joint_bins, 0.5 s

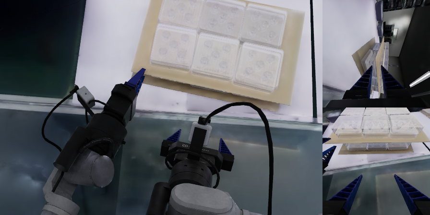R joints -40 -21 71 -104 14 92 1, 393 -51 61, 76 -12 -64, -14 -99 1, 98. L joints -13 13 -17 -79 54 3 40, 531 103 81, 92 -30 -25, 23 -8 97, 28. Camera 132 21 1118, 29 2 -96, 8 -100 0

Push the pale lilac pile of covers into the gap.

131 128 131 122 133 134 130 255 167 135 129 85 125 134 129 134
